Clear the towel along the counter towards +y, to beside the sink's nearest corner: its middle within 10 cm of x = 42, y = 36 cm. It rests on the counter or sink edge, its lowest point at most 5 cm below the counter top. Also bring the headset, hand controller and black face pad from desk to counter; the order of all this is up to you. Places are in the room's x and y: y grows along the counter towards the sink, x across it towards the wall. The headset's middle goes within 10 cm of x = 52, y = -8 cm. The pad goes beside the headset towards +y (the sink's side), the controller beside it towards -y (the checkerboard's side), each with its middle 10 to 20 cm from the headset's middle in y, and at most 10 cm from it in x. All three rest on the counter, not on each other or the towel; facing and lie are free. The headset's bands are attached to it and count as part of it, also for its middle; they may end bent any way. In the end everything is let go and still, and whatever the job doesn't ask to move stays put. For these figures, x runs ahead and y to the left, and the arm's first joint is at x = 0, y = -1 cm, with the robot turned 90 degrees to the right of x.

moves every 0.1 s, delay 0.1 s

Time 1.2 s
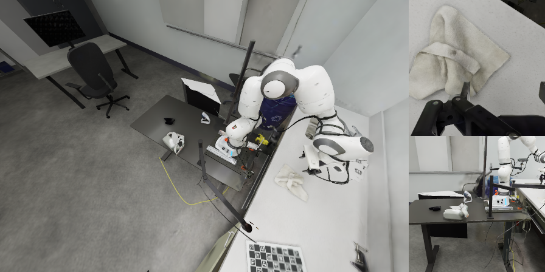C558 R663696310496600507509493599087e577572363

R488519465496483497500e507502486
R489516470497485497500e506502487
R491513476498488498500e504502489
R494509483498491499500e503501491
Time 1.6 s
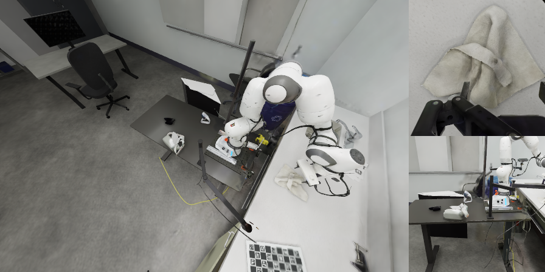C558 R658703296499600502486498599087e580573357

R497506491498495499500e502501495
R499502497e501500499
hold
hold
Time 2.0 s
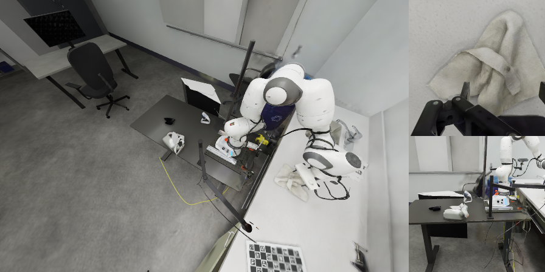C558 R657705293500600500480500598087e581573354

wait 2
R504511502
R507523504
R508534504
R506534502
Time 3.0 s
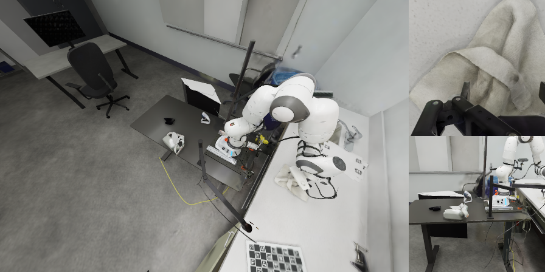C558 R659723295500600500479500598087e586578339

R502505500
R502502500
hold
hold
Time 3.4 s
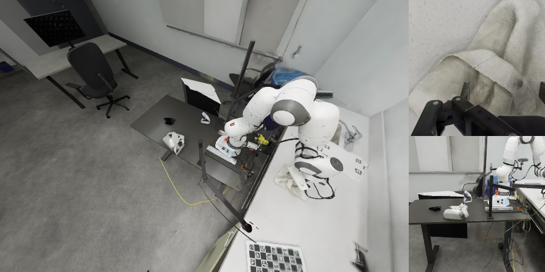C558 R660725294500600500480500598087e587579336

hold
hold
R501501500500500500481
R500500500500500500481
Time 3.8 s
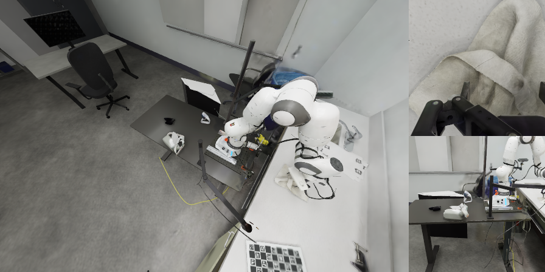C558 R660725294500600500480500598086e587579336

R503500507501501500484
R506500515501503500493
R513501532502505500500
R518500543502507499500
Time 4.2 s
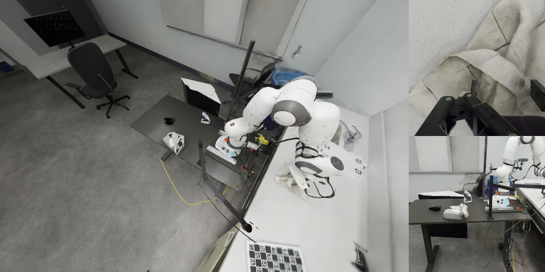C558 R662725298500600500483500598069e587579337

R522499551503509499500
R523498552503510499500
R525498553503510499500
R525498554502509499500
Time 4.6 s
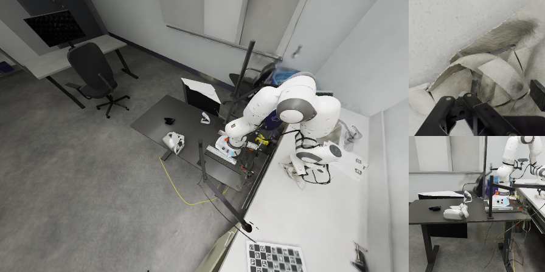C558 R671725318502600504496496600069e591578341

R525499553503509499500
R525499553503510499500
R526499551503510499500
R526499553503510499500
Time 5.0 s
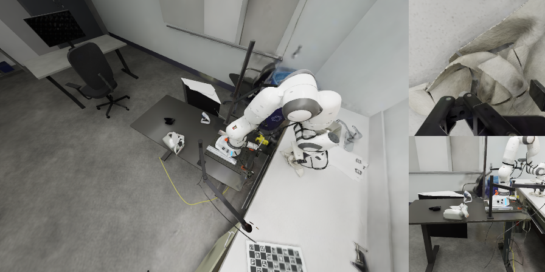C558 R682724341504600508510492599069e595579344

R526499553503510499500
R526500552503509499500
R526500551503509500500
R526500551503510500500
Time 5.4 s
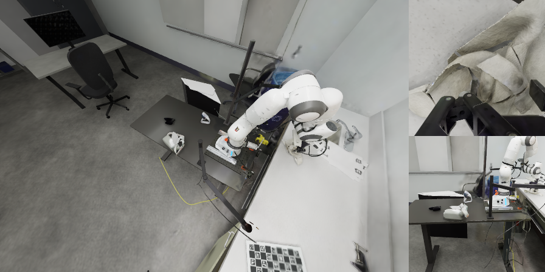C558 R692724363507599511523487596069e602582347

R523499545503509500500
R519499539502507500500
R513500524501505500500
R509501515
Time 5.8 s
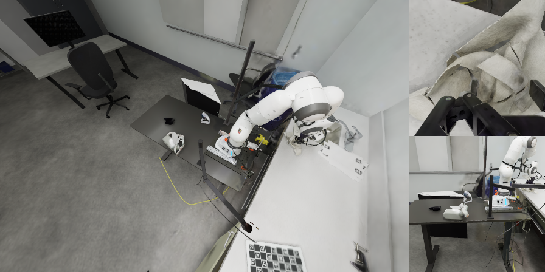C558 R701724381509599515535483592069e608585349

R503500504
hold
hold
hold
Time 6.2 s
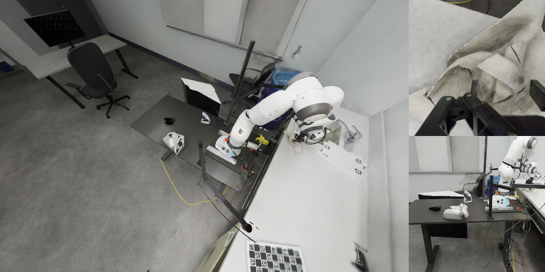C558 R703724384509599514536483592069e610586350

hold
hold
hold
hold
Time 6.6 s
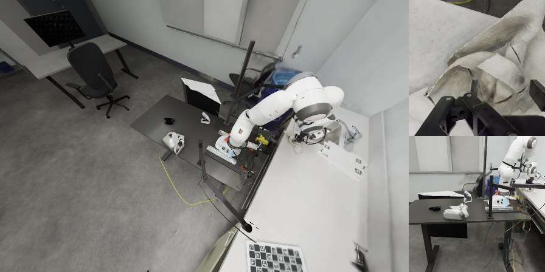C558 R703724384509599514536483592069e610586350

hold
R500500500501501500519
R500500500501501500519
R500500501500500500516
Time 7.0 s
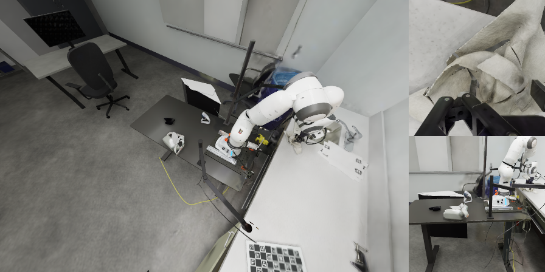C558 R703723383509599515536483592080e610586350

R500500501500500500507
hold
hold
hold
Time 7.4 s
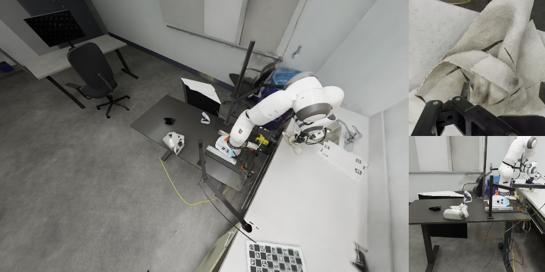C558 R703724383509599515536483592088e610586350

hold
R499489499
R498478497
R493461491
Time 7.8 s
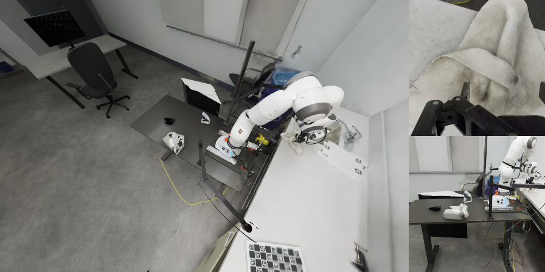C558 R703721383509598515537483591088e608584351

R489454487
R478460470499502502500
R468470457498503503500
R462480446498503502500
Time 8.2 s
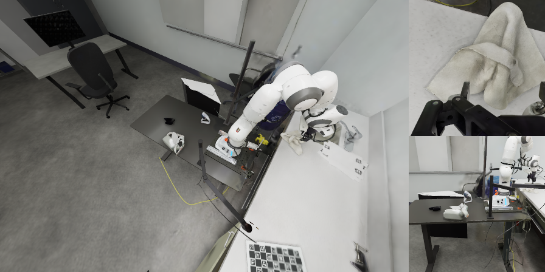C558 R697704374508599513539485591088e593577358

R462482447498504502500
R461483447497504502500
R462483446497504503500
R462483446497504502500
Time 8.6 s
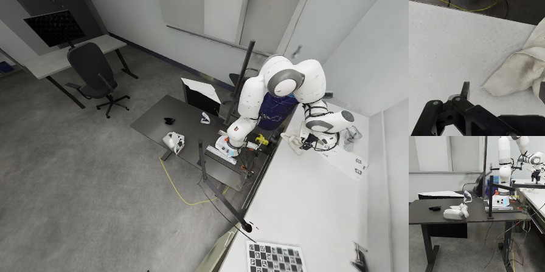C558 R682697352506599509545490589088e578573370

R462483446498504502500
R460483448498505502500
R459482449498506503500
R457480450497508503500
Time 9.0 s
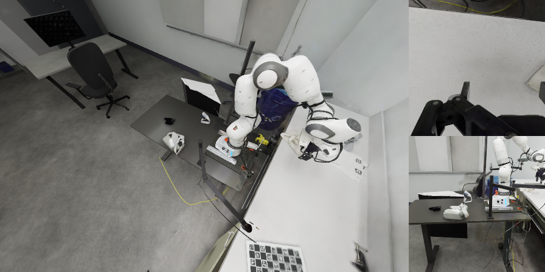C558 R666690329503600505552494585088e569573378

R456480452498510502500
R453480455498512502500
R451479457498514502500
R449478460499516502500
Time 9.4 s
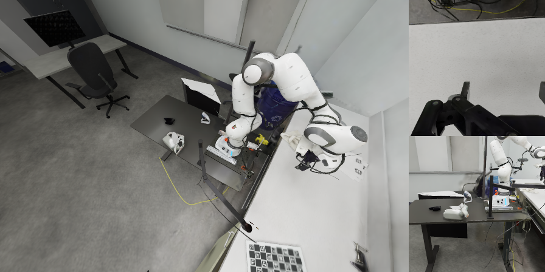C558 R647681309501600502565498576088e563574385

R448477463499517501500
R445477465499519501500
R445476467499520501500
R443476472500522501500
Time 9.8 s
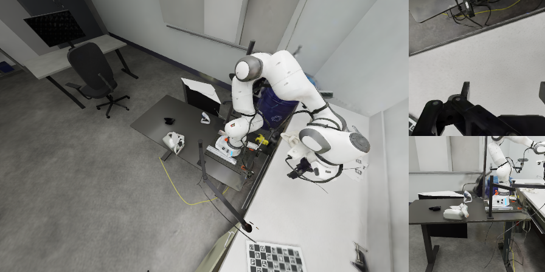C558 R626671293500600500583500555088e561577392

R443476473500523500500
R440476478500523500500
R439476482500523501500
R437477488501524501500
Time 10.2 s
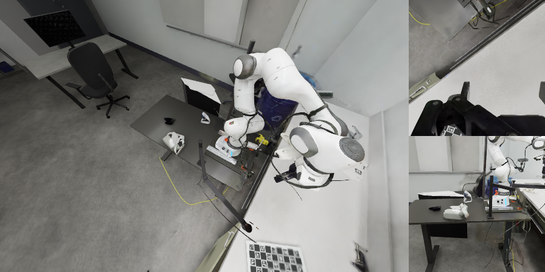C558 R598660282501600499598499519088e564579397

R437478491501524501500
R435479497500524501500
R435480500500523501500
R435481506500523500500
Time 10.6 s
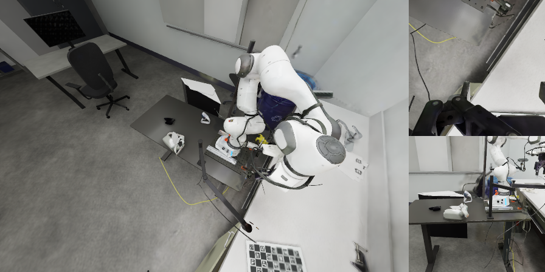C558 R571651280500600499599500483088e568580400

R435482509501523500500
R435483513501522500500
R436484515501522501500
R436488519500522501500
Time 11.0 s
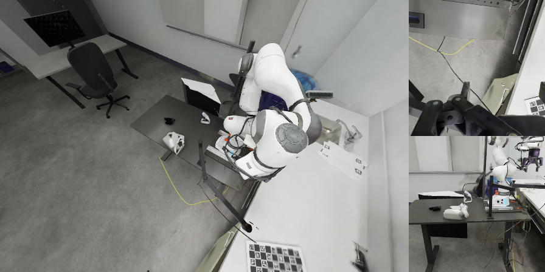C558 R547645284501600500589499455088e573581401

R436491521500522501500
R437496525501521500500
R438498527501520500500
R440503530501519500500
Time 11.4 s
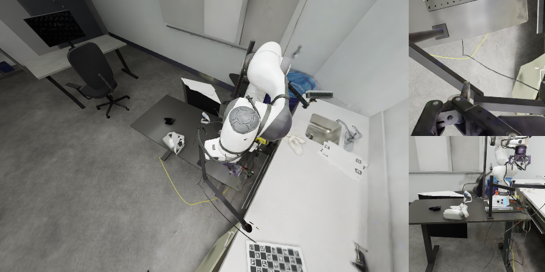C558 R521642293500600500570500429088e577581399

R441506532501519501500
R443511536501518501500
R444514536501516501500
R447517538500516501500
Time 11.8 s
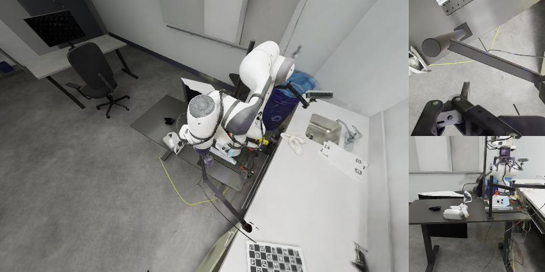C558 R497645308500600501548501412088e579579395

R448520540500517501500
R450524541501518501500
R451527540501518500500
R454530539501520500500
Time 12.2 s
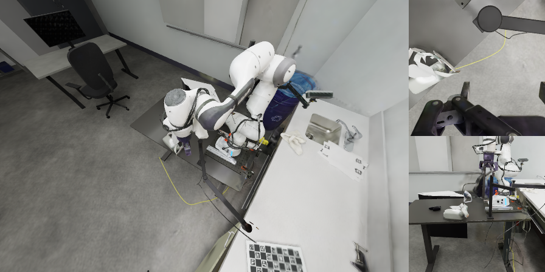C558 R476654325500600501524501403088e577577390

R455531540500521501500
R458535540500522501500
R459538540500523501500
R461541539500524500500
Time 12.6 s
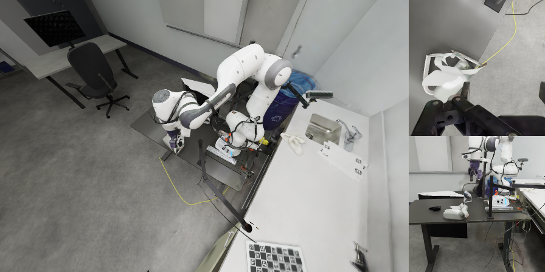C558 R458667342500600501491501400088e569574381

R463542538500524500500
R464543538500524500500
R464543538500525500500
R463544538500525500500
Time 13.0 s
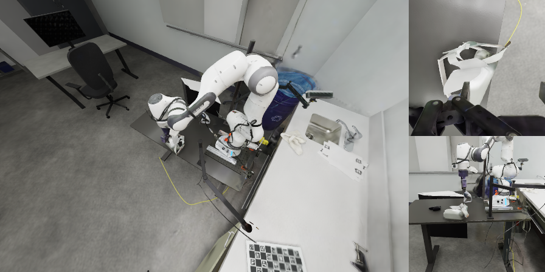C558 R444685359500600501456501410088e554573369

R463544538499524500500
R471547530499519500500
R479549522500513500500
R489542509500507500500
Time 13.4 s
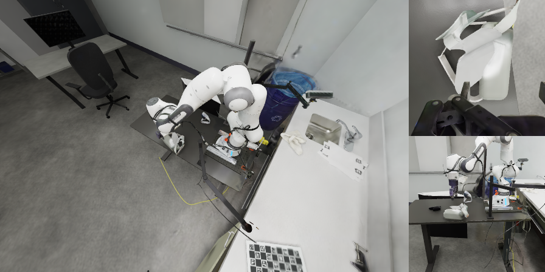C558 R431704373501600500430500429088e534578356

R494534503
R497516500
R498505501
hold
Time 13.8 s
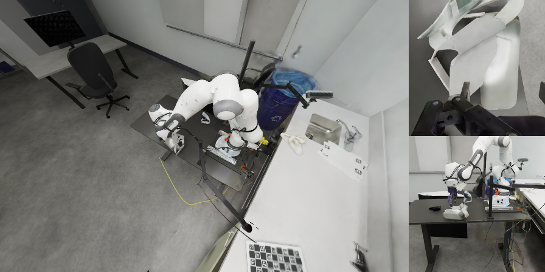C558 R429716375501600500427500431088e524584350

hold
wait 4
R499512499
R497525497
R495532498501499501500
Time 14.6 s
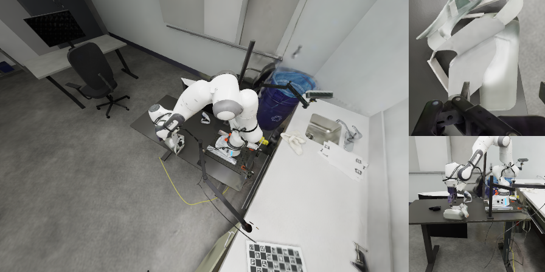C558 R429718374501600499427500431088e523585350

R495528499
R497521500
R498522501
R497525501
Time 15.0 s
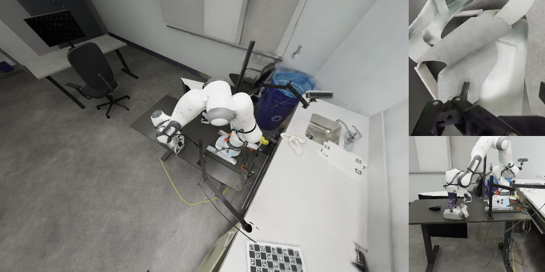C558 R429729374501600500428500431088e517590347

R497526500
R498520500
R498515501
R498508500
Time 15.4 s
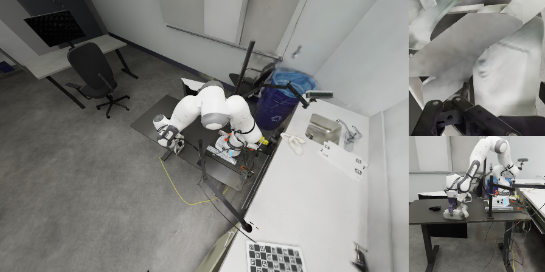C558 R429738374500600500428500431088e511594346

R498503500
hold
hold
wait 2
R499500501500500500460
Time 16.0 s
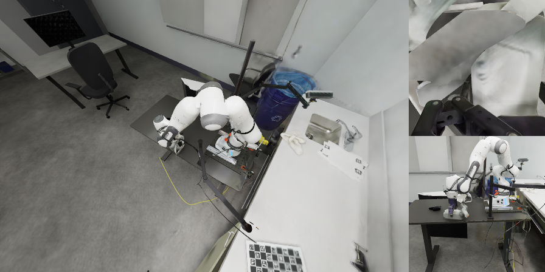C558 R428739374500600500428500431088e510595346

R500501501500500500460
R500501500500500500460
R500501500500500500460
R500490500500500500460
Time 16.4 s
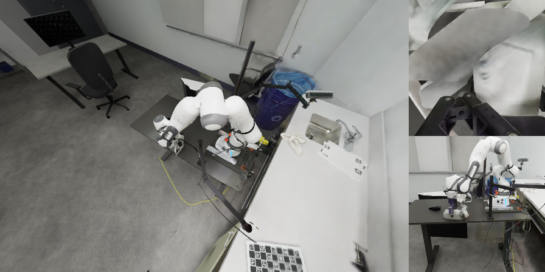C558 R428739374500600500428500431069e511595346

R500480500500500500460
R502457496500498500460
R504442492500497500490
R509442484500494500490
